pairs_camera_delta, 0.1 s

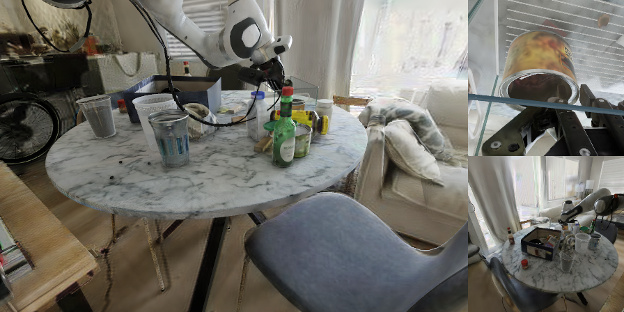R 189 -200 813, 51 66 55, -35 -42 84, 22. Camera 275, -4 -89 -46

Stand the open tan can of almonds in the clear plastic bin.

position x=-7 y=-30 z=-20 rotation rx=-0.1 ry=+0.0 rz=+0.1 grip=-1
